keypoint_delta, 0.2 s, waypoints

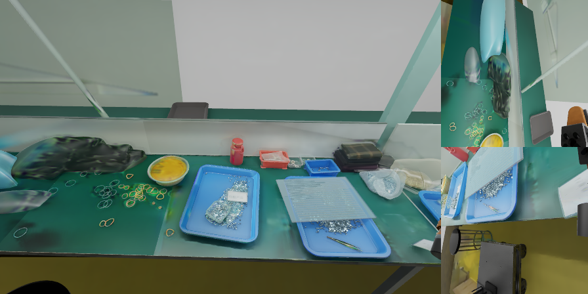R 742 693 360, -51 79 34, -51 -60 62, 0, tips -101 -88 132, -85 -94 131, -43 -76 99, -38 -90 41, -19 -109 33. L -651 -9 700, -5 81 58, -60 -49 63, 49, tips -96 74 149, -102 123 152, -77 141 150, -38 91 41, -19 109 34. Base. Camera 1549, 0 59 81, 100 0 0

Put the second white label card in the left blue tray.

R504493505501499503501499503t500500500m500500500r500500500l500500500 L500500500503502497497498503t500499501i500499500m500499500r500500501l500500500 B500500500
